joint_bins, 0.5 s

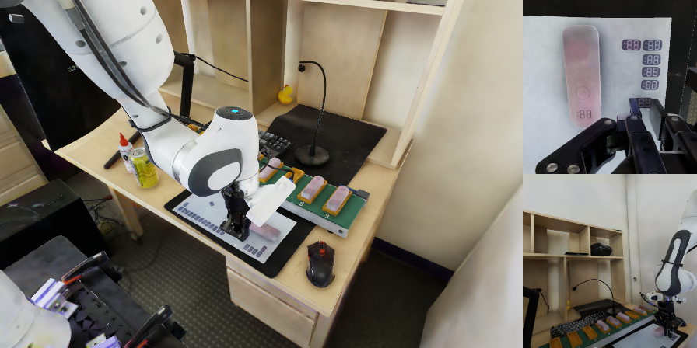R joints -32 20 11 -142 -13 161 -100, 442 -149 35, -1 0 -100, -100 0 1, 16. Camera 86 -468 632, 62 45 -64, 58 -81 -1

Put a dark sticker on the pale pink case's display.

136 140 127 150 126 117 135 0
